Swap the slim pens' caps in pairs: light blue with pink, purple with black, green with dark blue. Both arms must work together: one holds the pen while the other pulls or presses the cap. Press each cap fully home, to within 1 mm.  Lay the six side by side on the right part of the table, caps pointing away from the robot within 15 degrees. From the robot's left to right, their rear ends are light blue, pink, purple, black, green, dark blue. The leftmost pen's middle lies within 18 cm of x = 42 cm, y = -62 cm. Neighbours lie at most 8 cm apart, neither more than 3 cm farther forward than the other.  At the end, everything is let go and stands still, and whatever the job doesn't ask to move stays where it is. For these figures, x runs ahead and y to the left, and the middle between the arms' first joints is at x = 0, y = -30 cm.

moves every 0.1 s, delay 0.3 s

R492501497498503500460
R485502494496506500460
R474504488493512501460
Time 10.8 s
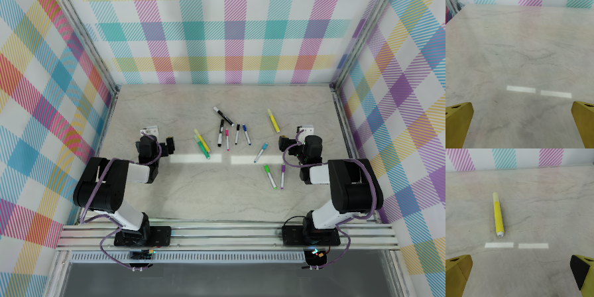C560 R574717390497545589600503502093 L428720392487550586599500515093

R470501485492518501473
R480497488493520501483
R484494490493524501500
R485494490493527501500
R487494489494525500500
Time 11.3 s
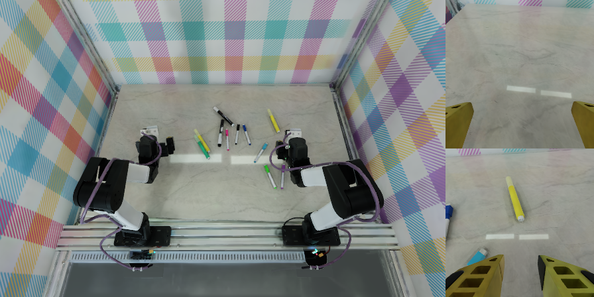C560 R561721385499553585600502500030 L428720392487550586599500515093

R485497486493525500500 L504499496497499499460
R486504482490527498500 L508499493494498498460
R489507483490524497500 L508497493494498498469
R486508480490524497500 L514489490492495496489
R488509477489526496500 L518484488490492495494
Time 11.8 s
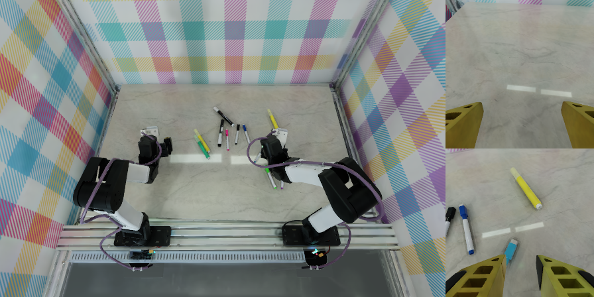C560 R549719382513560579598505480028 L428721391487552584599500515064

R491507480490523495500 L517483488490492495500
R493507479492520495500 L517487481486490495500
R500508479493519493500 L517493474480488494500
R506506484495515493500 L523493469477488494500
R509501488497510493500 L523491466476487494500
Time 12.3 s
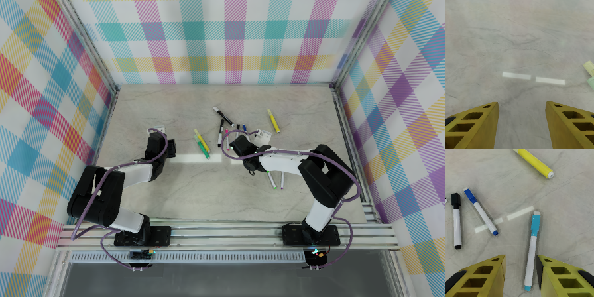C560 R534722378526571566591504460028 L437719387490562577599496516044

R515497492499507493500 L521493462475486494500
R513495496500504493500 L519494459474486495500
R510494498501503493500 L519497458473486495500
R510494499501503493500 L521501457471487495500
R508495499501502494500 L523502456469488495500
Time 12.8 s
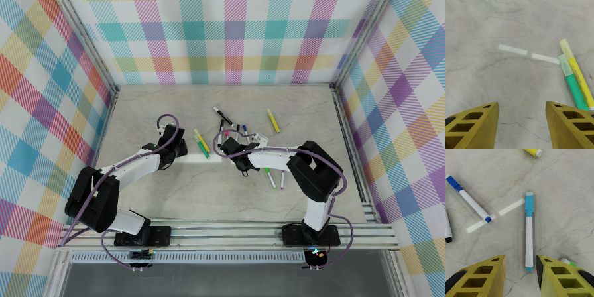C560 R533725374534575558586501449028 L450715380492580559596491525044

R506497499500501495500 L525501455469489494500
R505500498499500496500 L526498454470489494500
R502501498 L526497453470489494500
L526496453469490494500
L524496456471490495500
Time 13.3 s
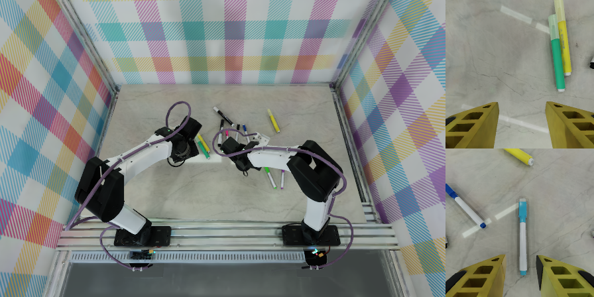C560 R535723374539572557584497446028 L463712370496594533592490538044

L516496462476492497500
L512496465478493498500
L510496469480494499500
L510495472482494499500
L509496474484495499500
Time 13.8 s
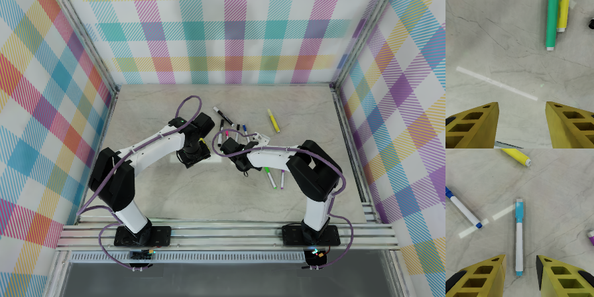C560 R535723374540572557584495447028 L474711359504600508587493548044

L506496475485496500500
L503496480488497501500
L502496481489498502500
L502496482489498502500
L503496482488498501500
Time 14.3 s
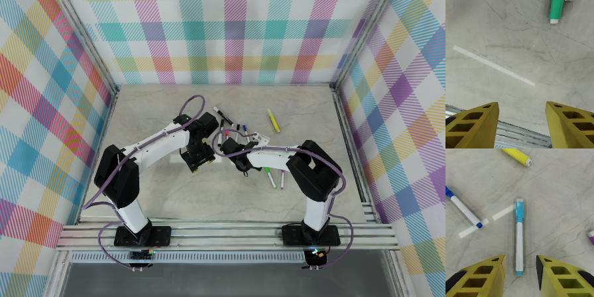C560 R535723374540572557584495447028 L479711354509600495584495553044

L504496481488498501500
L502497482489498502500
L500497483491498502500
L498497485492499503500
L496497487492499503500
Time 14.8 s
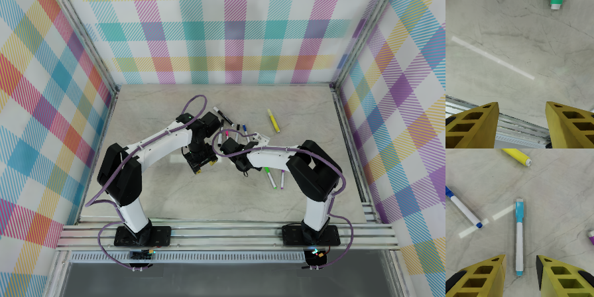C560 R535723374540572557584495447028 L482710352511599490583497555044

L496497487493499503500
L496498488493499503500
L496498489494499503500
L496499491495500503500
L497499494497500502500
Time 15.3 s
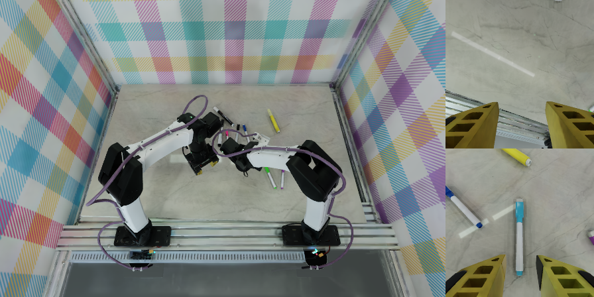C560 R535723374540572557584495447028 L482710351511598487583498556044

L497500497
L499500499
hold
hold
hold
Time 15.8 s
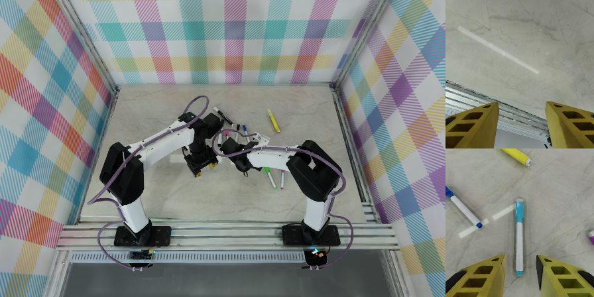C560 R535723374540572557584495447028 L481709348509598482583503556044

R500503501
R500505502
R500507502
R501509502
R501510502
R502509502
R503510502500501500500
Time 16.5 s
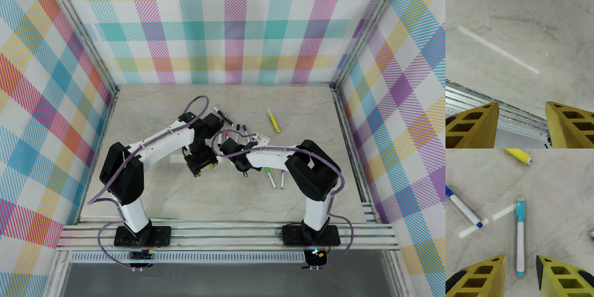C560 R535724374540572557584496447028 L481709348509598482583503556044

R504511502
R505511501
R505511501
R506512500
R507512500
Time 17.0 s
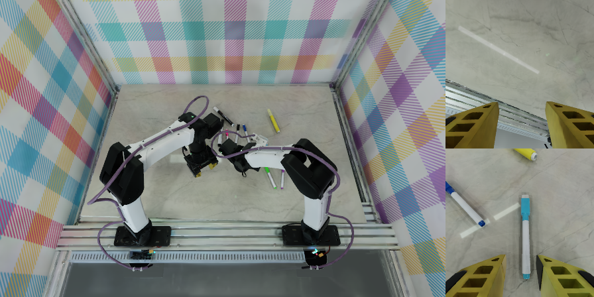C560 R534727375539572558585497447028 L481709348509598482583503556044

R508513499
R509514499
R510514498498502498500
R511515498498502498500
R511515497498502498500
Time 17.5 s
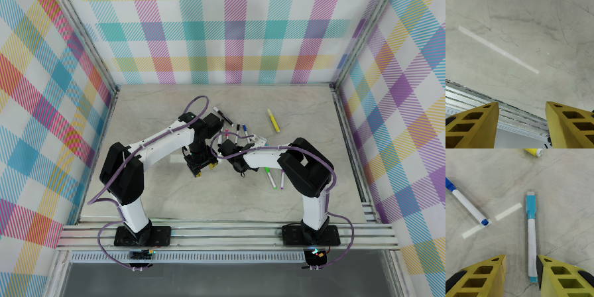C560 R532729376538571559585498447028 L481709348509598482583503556044

R511512498
R511511497
R512511497
R512512497
R512513496
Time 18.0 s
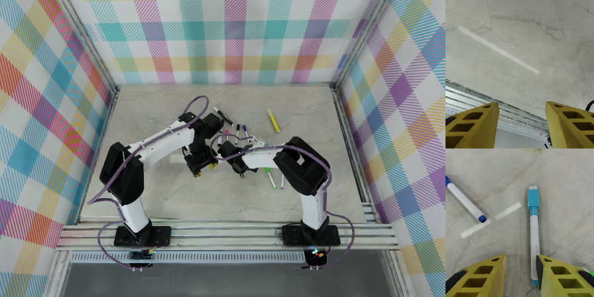C560 R532732377539571558585497447028 L481709348509598482583503556044

R512514496
R500500500500500500500
R500500500
hold
R502501500
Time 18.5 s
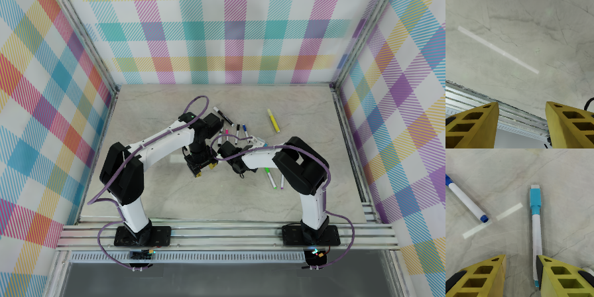C560 R532733377538571559585499447028 L481709348509598482583503556044

R502501500
R503502500
R504504499
R505505499
R506507498
R507508497498501499500
R509510496
R510511495497501498500
R511512494497501498500
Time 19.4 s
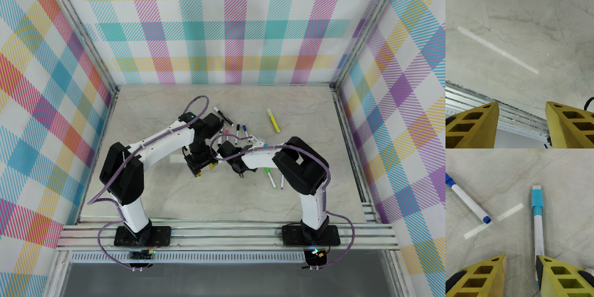C560 R531732378538571560585500447028 L481709348509598482583503556044

R512513494497501498500
R500500500500500500500
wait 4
R502502499
R503504499
R504505498499501499500
R506506497
R507508496
R508509496498501498500
R509510495498501498500
R511512495497501498500
R512513494497501498500
R500500500500500500500
hold
R500499500
hold
hold
R502501499
R503503499
R504504498499500499500
R506506497
R507507496
R508508495498501498500
R509510494497501498500
R511511494497501498500
R512512493497501497500
R513513493496501497500
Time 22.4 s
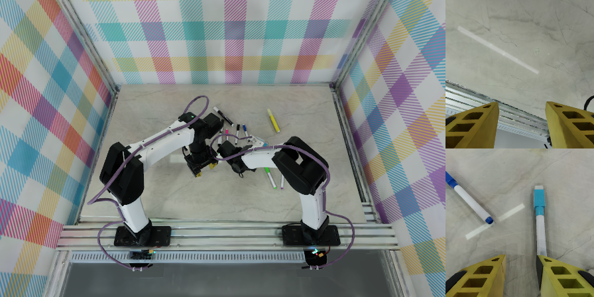C560 R531732378537571560585501447028 L481709348509598482583502556044

R514515492496501497500
R500500500500500500500
hold
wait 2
R501496500
R501491499
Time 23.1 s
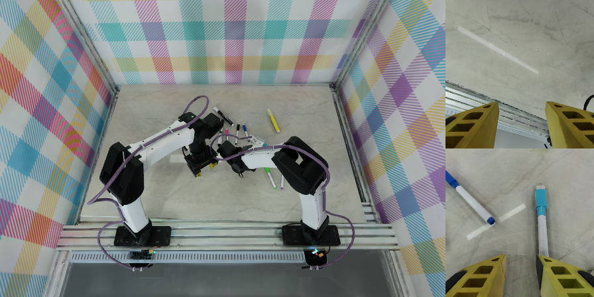C560 R530733378536571561585502447028 L481709348509598482583502556044

R506491497499501499500
R510492494498501498500
R512492493497501498500
R512492493497501498500
R514491493498501498500
R515491492497501498500
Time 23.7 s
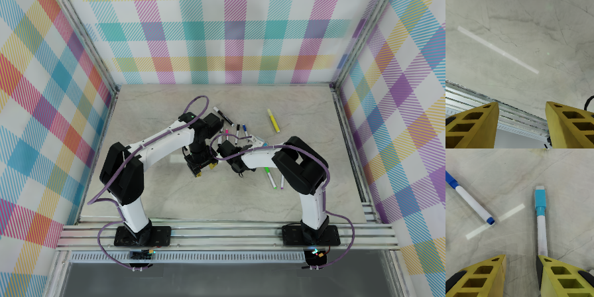C560 R531732378537571560585500447028 L481709348509598482583502556044

R517491491497502498500
R517492491497501498500
R515493492498501498500
R513494492
R511494493
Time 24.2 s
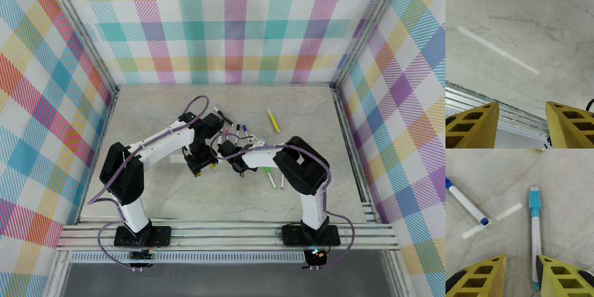C560 R532732377539571559585498447028 L481709348509598482583502556044

R511494494
R510493494
R508494495
R505496497
R503500498
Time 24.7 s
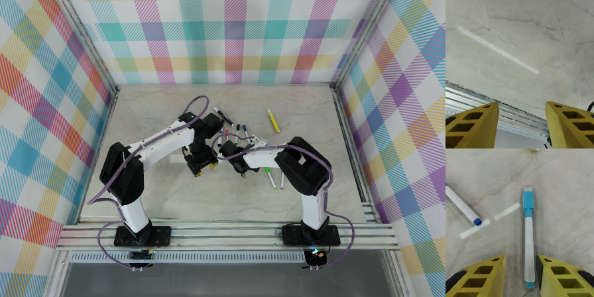C560 R534731376540571558584497446028 L481709348509598482583502556044

R502501499
hold
hold
hold
R500503500
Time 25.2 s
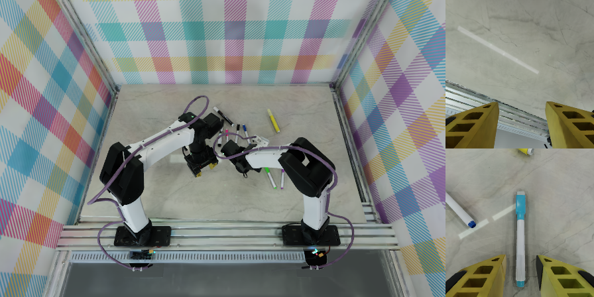C560 R536730375540572557584496446028 L481709348509598482583502556044

R501506501
R501508501
R500509503500501501500
R497510504
R496511505
R496512504
R496514504
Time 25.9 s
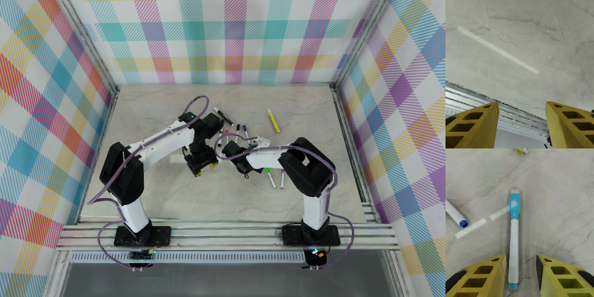C560 R537731375541572556584494446028 L481709348509598482583502556044

R497516503
R496517503
R497517503
R496517503
R496516503
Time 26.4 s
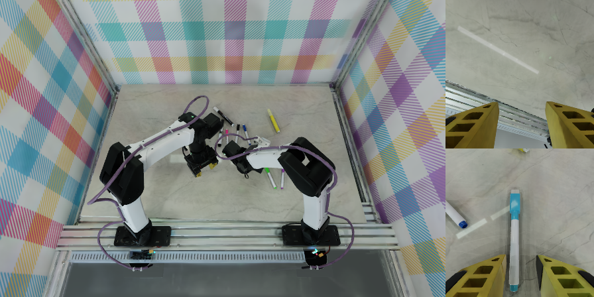C560 R537732375541572556584495446028 L481709348509598482583502556044

R496517503
R497515502
R497514502
R497512502
R496511503
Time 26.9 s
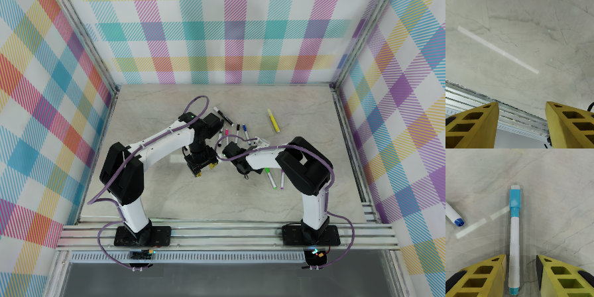C560 R537734375541572556584494446028 L481709348509598482583502556044

R497512503
R497512503
R497509502
R500500500
R500500500500500500500
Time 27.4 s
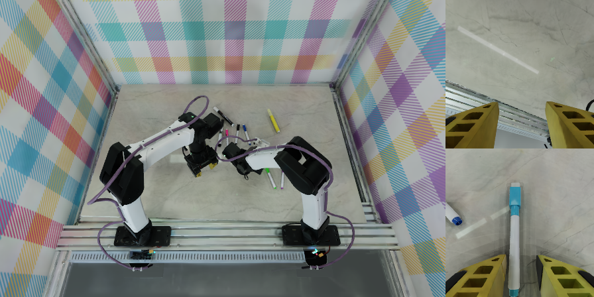C560 R537735375541572556584495445028 L481709348509598482583502556044

hold
hold
R499500500
R497499500
R497499500
R497499500
R497499500
R497499500
R497499500
R497499500
R497499500
R497499501
R498499501
R498499501
R499499501
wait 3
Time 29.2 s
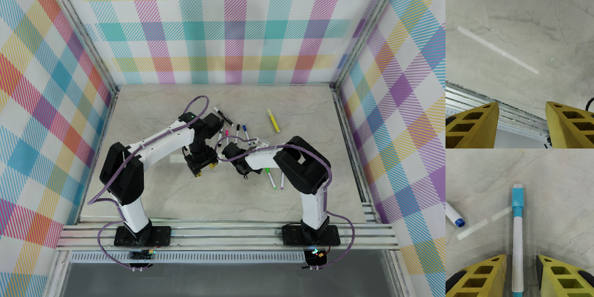C560 R537735376541571557584496445028 L481709348509598482583502556044

R500499500499500500472
R500499500499500500472
R500499499500500500491
R501500499500500500492
R501500499500500500492
R501500499500500500492
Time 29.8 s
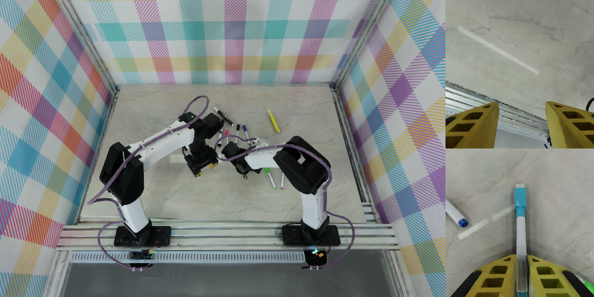C560 R536735376541572557584496445009 L481709348509598482583502556044

R501493499
R501486499
R498473495500497500492
R493460492501494501492
R485452484502487502492
R479452478502482502492
R485466479500483500492
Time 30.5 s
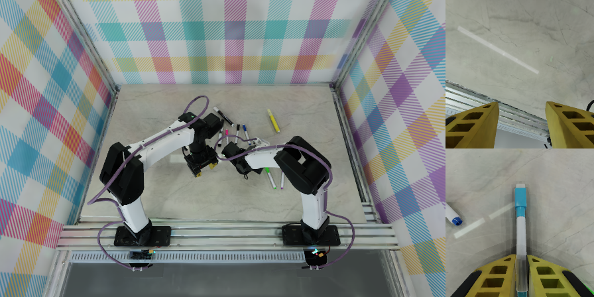C560 R537733375542572555584493446009 L481709348509598482583502556044

R488482473499481498492
R488491469498479497492
R483495464499475498492
R475493467501473501492
R473494469502473502492
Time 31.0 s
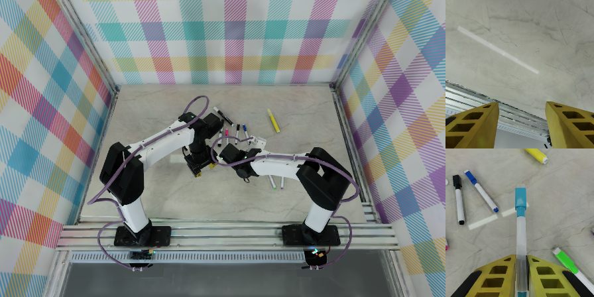C560 R530720367529572563592497462009 L481709348509598482583502556044

R471495471502473503492
R470494471502474504492
R469494471503474505492
R468494471503473506492 L508504496
R468494470502473506492 L516508491
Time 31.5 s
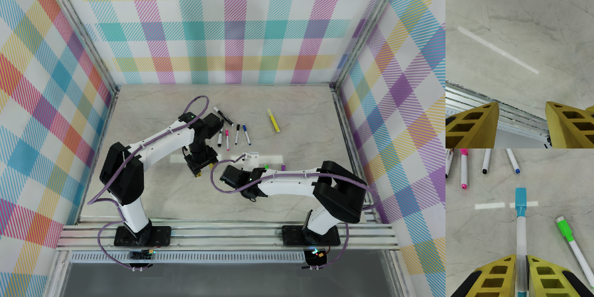C560 R524721352511574567599491494009 L481709348509598482583502556044

R468494470502473506492 L525513487
R466493469502473507492 L531517487
R467495468502473507492 L531519489
R467496467502473507492 L529520491499496500500
R470495473502477507492 L519524496500496500500
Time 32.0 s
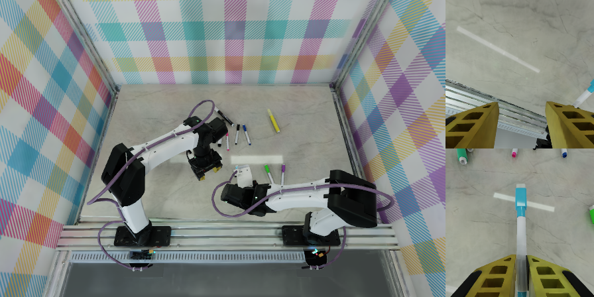C560 R516722338489574566596491526009 L486711344509598482584502554044

R473494479502481508492 L511528501500496500500
R479496489502488508492 L506531503499496500500
R484499494501492508492 L505530504
R486500497501495508492 L506525505
R488503498501496507492 L506521505
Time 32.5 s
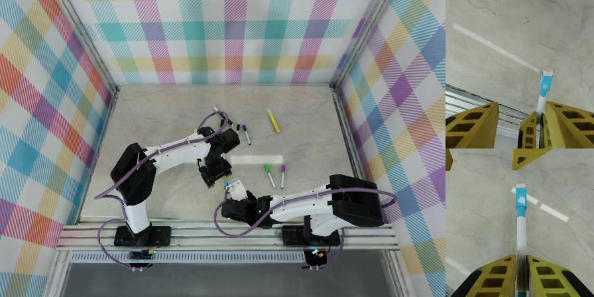C560 R509725327472575560585491551009 L493718340508598482584503554044

R489505499501496506492 L506518505
R490506499501497505492 L504517504
R490503499501497506492 L503514503
R489499499502497506492 L503514503
R490497499502497506492 L503514503
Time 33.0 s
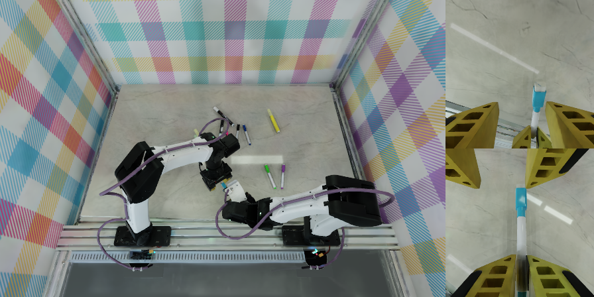C560 R508727326469575559584492554009 L494725340509598482583503555044

R490496499502497506492 L502516502
R491496499501497505492 L501514502
R492497499501497505492 L501511502
R492496499501498504492 L502508502
R493496499501498504492 L502507502
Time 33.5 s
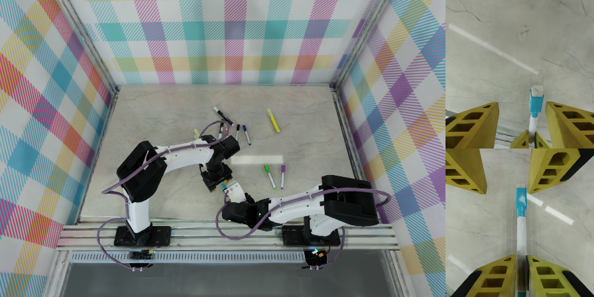C560 R507728326468574559584493554009 L494729341509598483583502555044

R494496500501499503492 L501507502
R497498500 L501505501
L501503500
hold
hold
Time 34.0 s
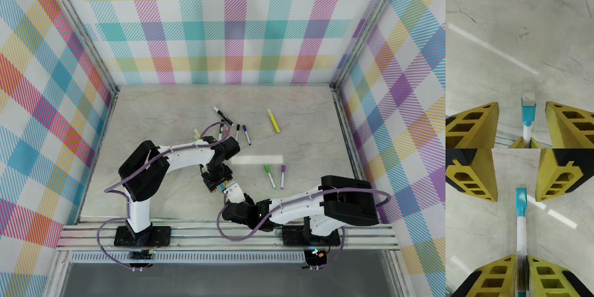C560 R505728326464572559583495556009 L494731341509598482583503555044

hold
hold
L500500500500500500460
L500500500500500500460
L500500500500500500479
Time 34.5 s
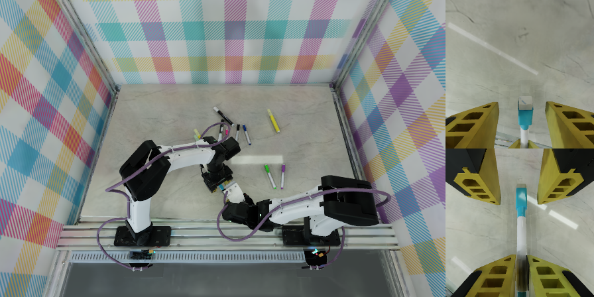C560 R505728326464572559583496556009 L495731341509598482583503556044

R502500501 L499500499500500501489
R502500501 L499500500500500501489
R502500501 L499500499500500501489
R503501499499501499492 L495500505502501502490
R504501498498501499492 L492500510503501503490
R505502496497501498492 L489500515505501504490
R506503494496501497492 L486499519506501504490
R506503495496501497492 L487500518506501505490
R507503493496500497492 L485499522508501506490
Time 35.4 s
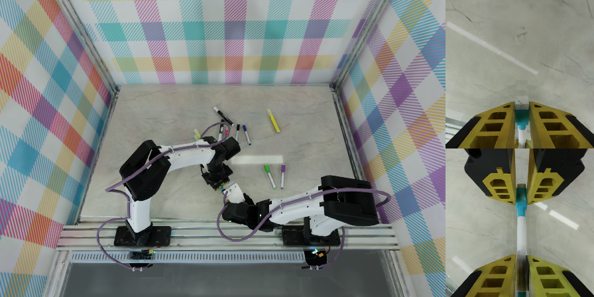C560 R504728326463572559582496557009 L495731341510598482583502556012

R507504492496500496492 L483499524509501507490
R506503493496500497492 L486498520508502506490
R503500495496500499492 L491497514506503504490
R502499496496500500492 L492496513506503504490
R501499495496500500492 L492496514506503504490
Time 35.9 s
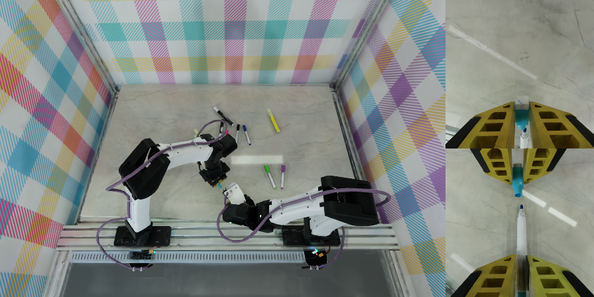C560 R506729325466574557582495556009 L492732345507599485581503558012

R501498495496500500492 L492496515506503504490
R501499495496500500492 L491496516506503504490
R500498495497500500492 L493496514506504503490
R499497496497500501492 L495495511505504503490
R498496496 L497495509505504502490
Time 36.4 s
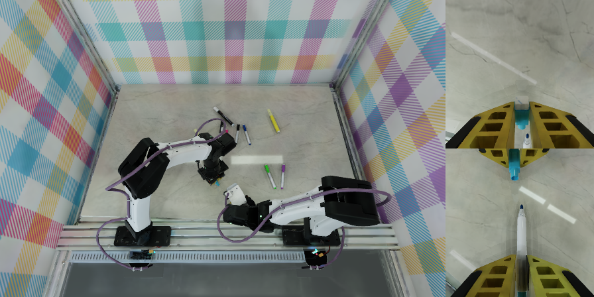C560 R507730324467576556582494556009 L490732348505599488581503559012

R498496497 L498495508504503502490
R498496497 L498495508504503502490
R498496498 L498495508504503502490
R497497499 L499495507503502502490
R497497499 L498496505502502501490
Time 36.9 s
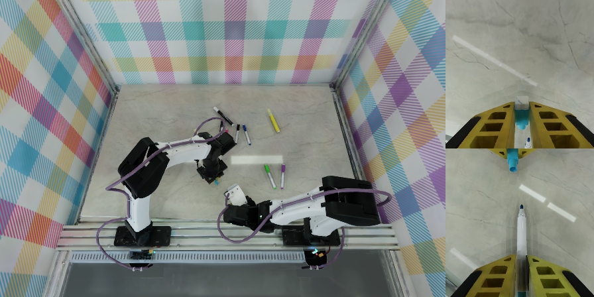C560 R508730323467577555582495556009 L489732349504599490581503558012

R497497500 L498498502
R497497501 L498500500
R497498501
R498499501
hold
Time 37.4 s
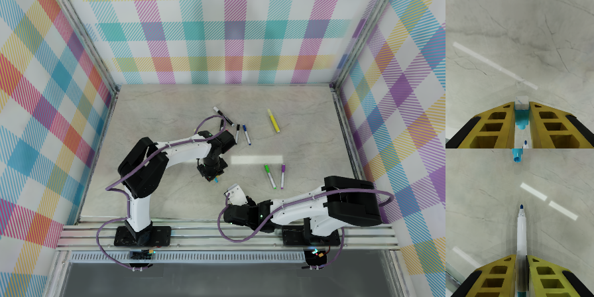C560 R508730323467578554582496557009 L488731351502600493583502556012

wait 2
R499504501502500501492 L500505499497499498490
R499508501503500501492 L501508499495499497490
R499510501504500502492 L501511498494500496490
R502511501504500501492 L503510497494500496490
R506514502505501500492 L506510495494501494490
R506515503505502500492 L507510495493501493490
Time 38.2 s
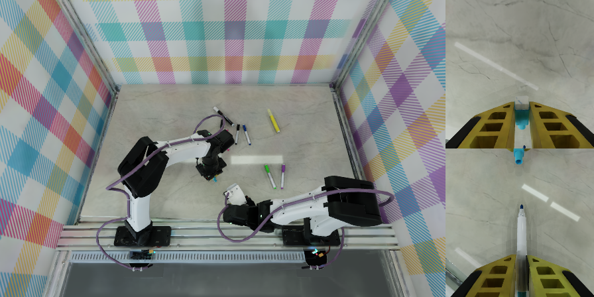C560 R506729322465577554582498557009 L487732352501600492582503557012

R506516504506502500492 L507512495493501493490
R506516504506502501492 L507514495493500492490
R507511505506502501492 L508511496494500493490
R506508504505502500492 L508508495496501494490
R505505505504502500492 L507506494497501495490
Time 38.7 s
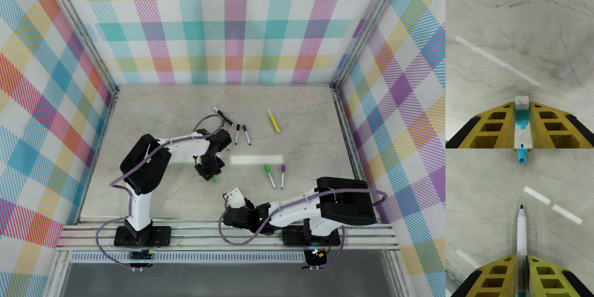C560 R506732322463575555582498558009 L486734352503599486582505556012

R506506504504502499492 L507505495498501495490
R507507504504502499492 L507505495498500496490
R508507504504502498492 L506505495498500496490
R508506503503502498492 L505505495498500497490
R505503502 L503504496
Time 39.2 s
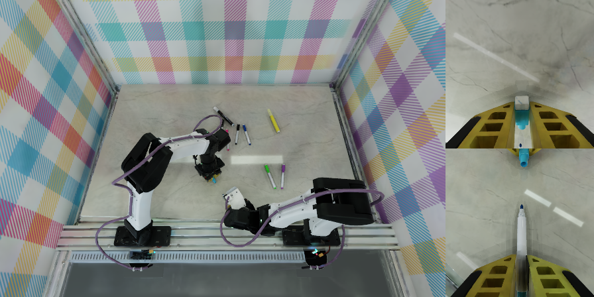C560 R505733322462573556582499557009 L487736352506599484583504556012

R502501501 L502502498
hold
hold
hold
hold
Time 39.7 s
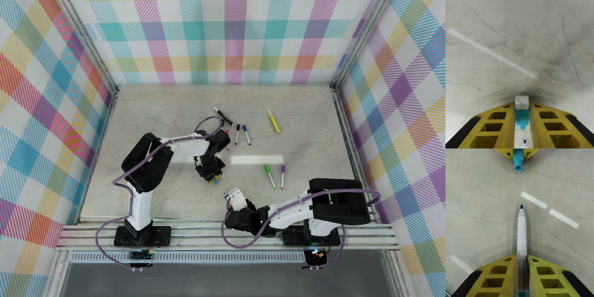C560 R507734323464572559583496556009 L488737351509598482583502556012

hold
hold
R501501500500499499526 L499500500500500500526
R501501500500499500526 L499500500500500500526
R500501500500499500520 L500500500500500500521
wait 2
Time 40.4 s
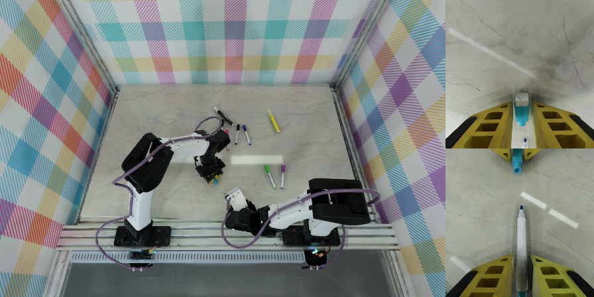C560 R507734323464572559583496556023 L488737351509598482583503556026

hold
R499492500 L500492500
R499486500 L500485500
R499472509499502499500 L498475501
R498459518499504500500 L495465501
R496458529499506500490 L492460503501500499506
R500466535499507498490 L488458503502500498506
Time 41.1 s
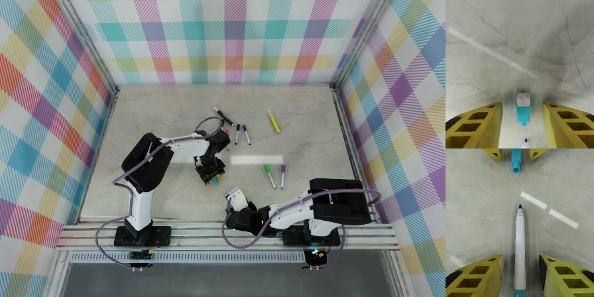C560 R508734323464572559583496556033 L488737351509598482583503556037

R504477536498506496494 L484458503
R503486537497506496500 L483460503
R499490539497506497500 L483462502
R497495540497506498500 L484462502
R496499541497506498500 L484462502
